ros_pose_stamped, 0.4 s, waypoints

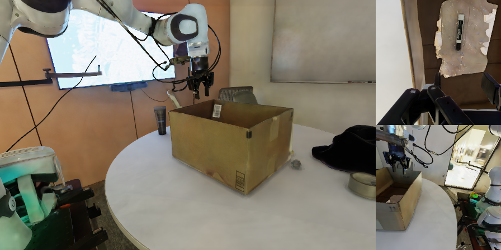R 721 114 339, 9 4 -100, 99 9 9, 55. Camera 231 -545 462, 50 81 -30, 84 -54 -6
pose: {position: {x: 0.7207, y: 0.1136, z: 0.3387}, orientation: {x: 0.674, y: 0.737, z: 0.043, w: 0.021}}
gripper: {position: 0.0552}

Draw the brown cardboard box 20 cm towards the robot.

pose: {position: {x: 0.6566, y: 0.0914, z: 0.3031}, orientation: {x: 0.654, y: 0.757, z: -0.004, w: 0.000}}
gripper: {position: 0.0602}
